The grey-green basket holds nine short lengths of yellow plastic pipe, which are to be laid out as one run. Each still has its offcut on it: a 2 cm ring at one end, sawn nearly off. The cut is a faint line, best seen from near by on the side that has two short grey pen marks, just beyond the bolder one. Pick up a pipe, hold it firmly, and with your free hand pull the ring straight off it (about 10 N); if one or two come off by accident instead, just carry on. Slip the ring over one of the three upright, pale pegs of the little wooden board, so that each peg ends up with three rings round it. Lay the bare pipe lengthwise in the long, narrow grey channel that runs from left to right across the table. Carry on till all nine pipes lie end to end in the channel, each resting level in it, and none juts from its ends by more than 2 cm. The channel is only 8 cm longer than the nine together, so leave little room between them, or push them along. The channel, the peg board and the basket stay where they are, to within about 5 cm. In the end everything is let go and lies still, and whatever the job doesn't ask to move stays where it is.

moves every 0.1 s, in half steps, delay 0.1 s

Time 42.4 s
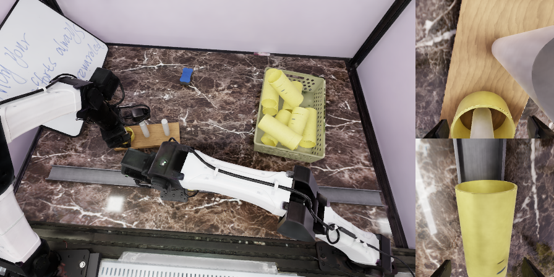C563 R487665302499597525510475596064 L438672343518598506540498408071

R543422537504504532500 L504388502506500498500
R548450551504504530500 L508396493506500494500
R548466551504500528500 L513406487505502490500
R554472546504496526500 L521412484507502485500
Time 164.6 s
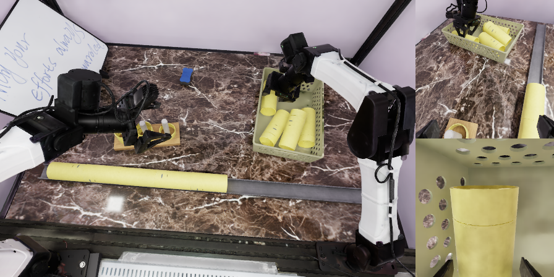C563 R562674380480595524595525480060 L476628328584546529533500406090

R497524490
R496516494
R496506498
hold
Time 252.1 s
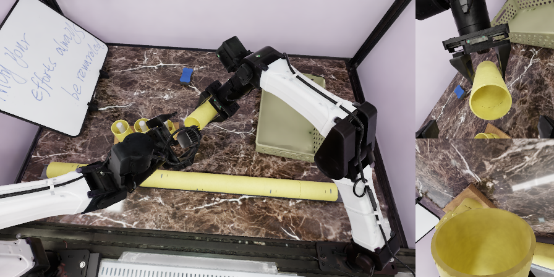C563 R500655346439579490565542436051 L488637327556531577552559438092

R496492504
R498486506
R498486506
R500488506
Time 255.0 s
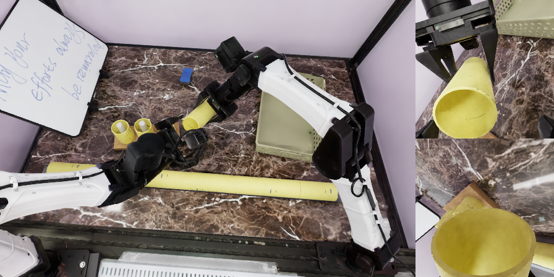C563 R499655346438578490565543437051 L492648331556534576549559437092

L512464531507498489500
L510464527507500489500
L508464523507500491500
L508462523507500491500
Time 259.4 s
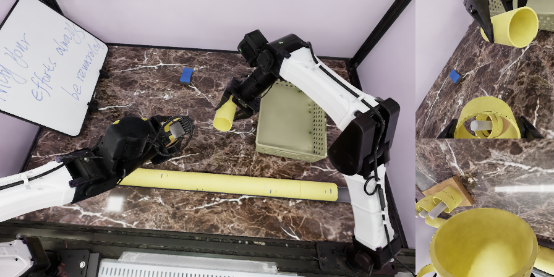C563 R518649344444581483580548465051 L482637329550550571549551429052

R573512453507462489490 L484540505459504521490
R578516448507458489490 L481538509455502521490
R580514448511454491490 L478536508453504521490
R571516455509460491490 L482528505459502517490
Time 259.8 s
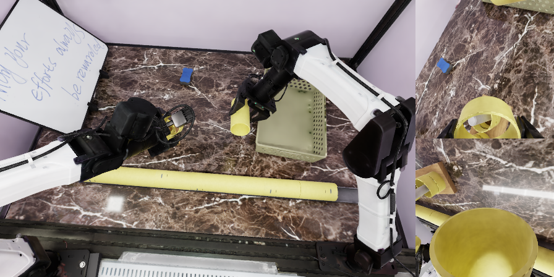C563 R528649339450584480587547483051 L480641334544566561545543421052

R577514452509458491490 L476530506457502519490
R581514452511454491490 L474536500453502521490
R571520455507460491490 L480526499459504517490
R577518450507458489490 L474528504457502519490
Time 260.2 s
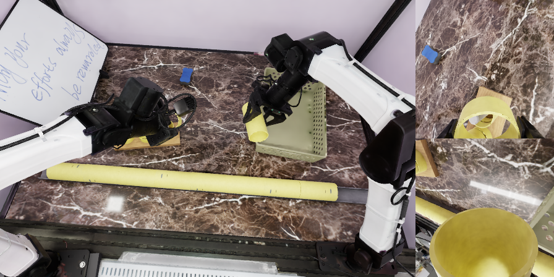C563 R539648334456587478589545502051 L479644340538578550543533416052

R583518450509454489490 L470532498453504521490
R571520453505460490490 L478524496459506519490
R579518450507458489490 L474528496455506521490
R582518448509454489490 L467530490452506524490
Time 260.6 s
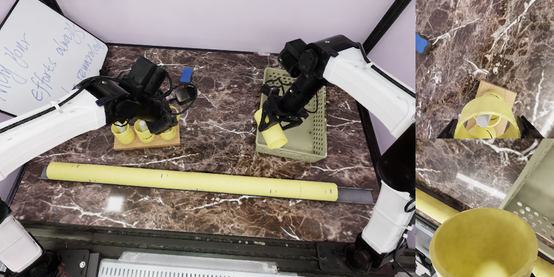C563 R548648330463590478588542521051 L476648344531587538543523413052

R573522451505460490490 L473522488457506519490
R577518452507456489490 L469524486457504519490
R581518452507454489490 L464524477455506521490
R571522453503460490490 L474512478463506517490
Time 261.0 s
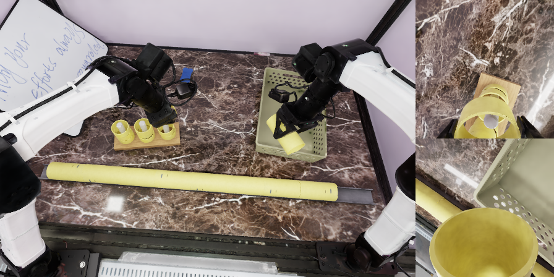C563 R559648325470593479584536540051 L474651349523594524542513410052

R577520450505458490490 L476512476467506512490
R581520450507454489490 L473510466469506512490
R571522453503460490490 L480502467475506508490
R577522454505456490490 L484498471480506505490
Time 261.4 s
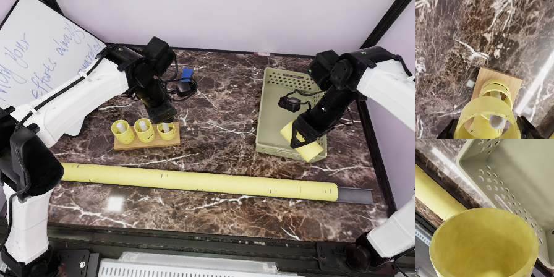C563 R569648320477595480577530556051 L473653351519597516541507409052

R579524454507452489490 L484500467482504505490
R567528455501458490490 L488496471484504503490
R573528455503456490490 L490496475486504501490
R575530456505454490490 L492496477488504501490
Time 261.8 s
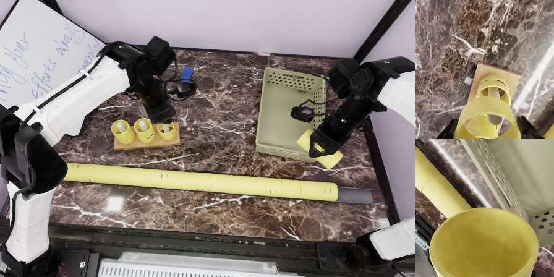C563 R579648316483597484567523571051 L472653349517598513541505409052

R567534455501460490490 L492498478490504501490
R573534455505456490490 L493498484492502503490
R575536456507452489490 L495498490
R565538459503458490490 L498498496
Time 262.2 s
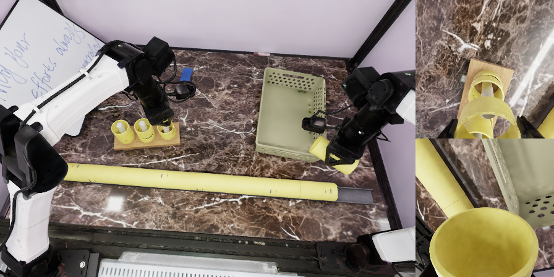C563 R589650310489599488554516583051 L471652347517598508540501408052

R571538457503456490490
R573538457505452490490
R563540459501458492490
R567538455501456490490
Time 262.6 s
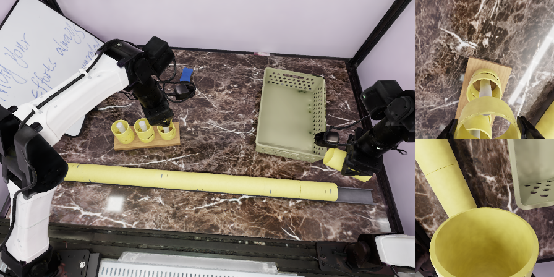C563 R600653305495600494540507591051 L471652347517598508540500408052

R559538462501454492490
R557542458499456492490
R551544458497462492490
R537544463496468494490
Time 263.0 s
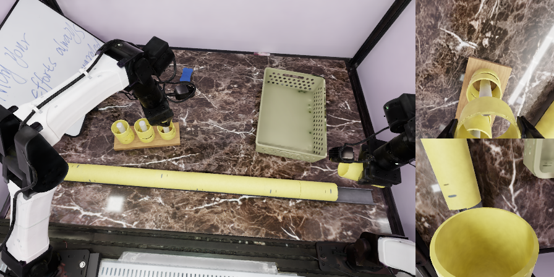C563 R608655301499600500525500597051 L471653347516598507540500408052

R528544466492472497490
R522542470492478497490
R518538473490480497490
R510534475490486499490
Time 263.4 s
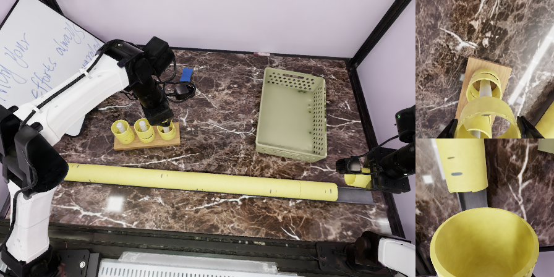C563 R612657299501600503516497599051 L471653347516598507540500408052

R506534475488488499490
R504538474488492501490
R506542471488492501490
R506542469488494501490
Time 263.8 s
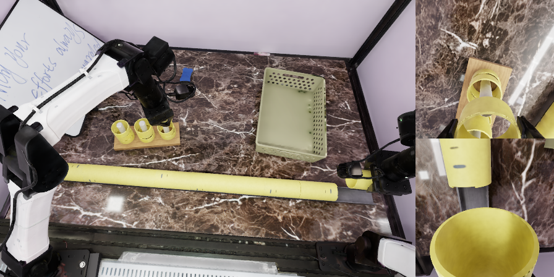C563 R613659298501600504512496599051 L471653347517598508540500408052

R502536474488494501490
R500530478488496501490
R499526480486496501490
R498526478486498501490
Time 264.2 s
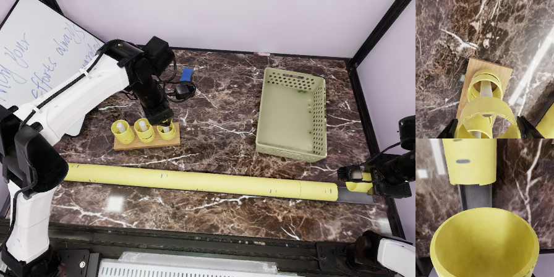C563 R614660297501600505511495599051 L471652347517598508540501408052

R498526478486498501490
R498526478486498501490
R499524480486498501490
R499518486490498501490
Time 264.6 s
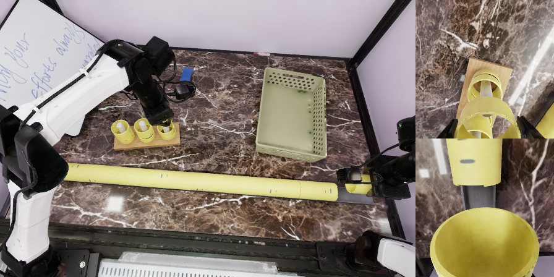C563 R614662296501600501510499599051 L471653347517598508540501408052

R499510492494500500490
R500502496
hold
hold
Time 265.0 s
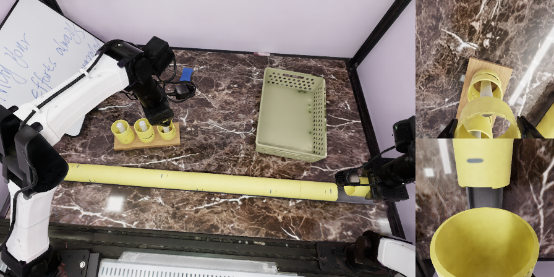C563 R614664295501600499510501600051 L471653347517598508540501408052

R500504498 L500506498
R498510498 L500512498
R498524498500500498490 L500528498500500498490
R496534500 L500542496
R496544504502500494490 L500548498
R495550508502502494490 L504540502504500496490
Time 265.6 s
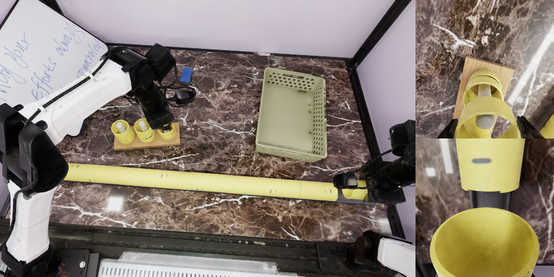C563 R614668293502600497510503599051 L471660346515599505540499408052

R491550513504502494490 L507524508506500494490
R489546515506504494490 L507516508508500493490
R489538517508504493490 L507502508506500494490
R487530517508504495490 L504500504506500496490
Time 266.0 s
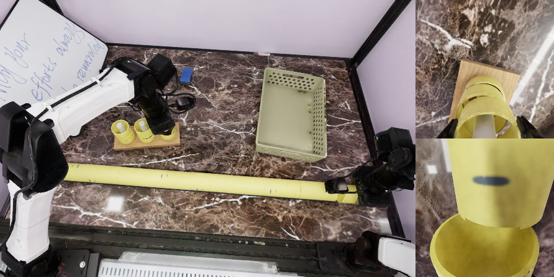C563 R612676293504600496509504600051 L471665346516598507540500408052

R489520517506504498490
R491514515506504498490
R493508509
R494506506
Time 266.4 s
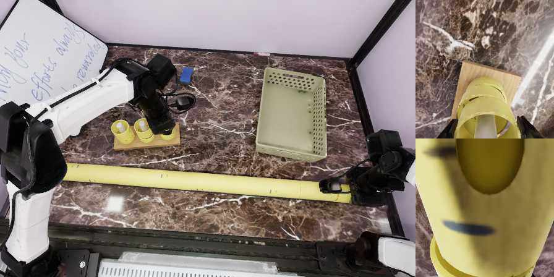C563 R611679295505600498509501600051 L471665346516598507540500408052

R496502502 L502498500502500498522
L502498500500500498522
L502498500500500498521
L500494498
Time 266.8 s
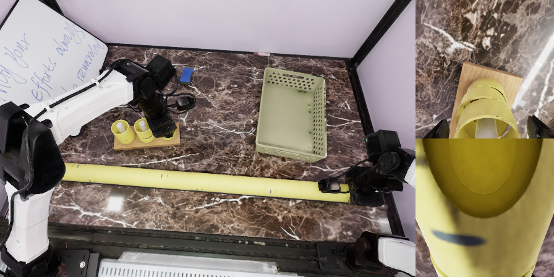C563 R611679295506600499510501600051 L471665347517598509540501408072

L500494498
L500496496
L500496496
R498502500500500500514 L500486496
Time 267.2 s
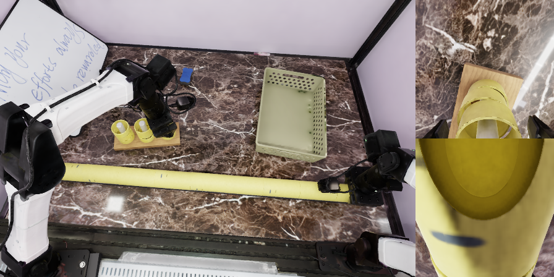C563 R610679295506600499510501599051 L471665347517598509540501408072

R500502500500500500514 L498476496
R500488498498500500514 L500450496
R500470500 L502422502
R501436508 L504400504
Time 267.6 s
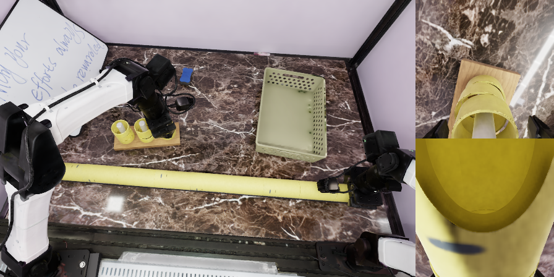C563 R610679294506600498511501599064 L471662346517598508540501408072

R501402520 L502396500500500500500
R502392530 L495426490
R501408520 L493458484492500505500
R498432504 L491492481488500507500
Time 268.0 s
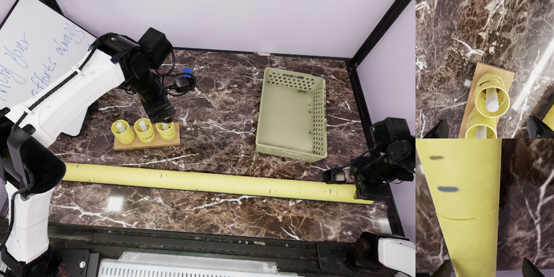C563 R610666299506600501511499599064 L472645348519597512540504408072

R498448498 L493506484488500507500
R500454502 L499502492492500505500
R500462504 L502498498
R500466504
